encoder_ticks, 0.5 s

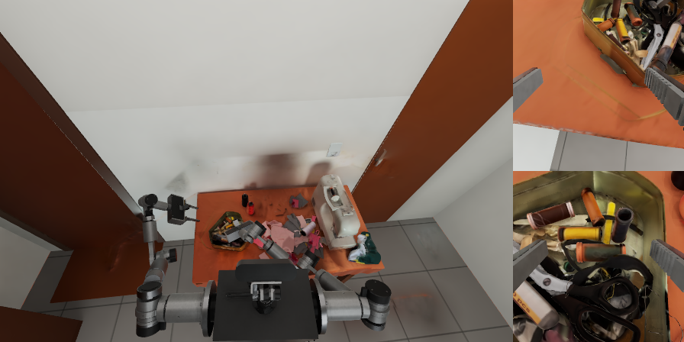R joints 145 -121 -132 -53 2 74 28, 462 142 88, 58 29 -76, 45 -89 0, 80. L joints -127 -74 83 -84 -56 111 64, 509 364 152, 17 -66 -73, -97 -25 0, 79. Camera -113 31 1274, 65 -2 -76, -1 -100 1
3699,676,547,1443,2072,2894,2361,80,601,1202,2988,1098,1414,3307,2777,79

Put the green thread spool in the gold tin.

3660,688,555,1354,2050,2937,2337,80,601,1202,2988,1098,1414,3307,2777,80
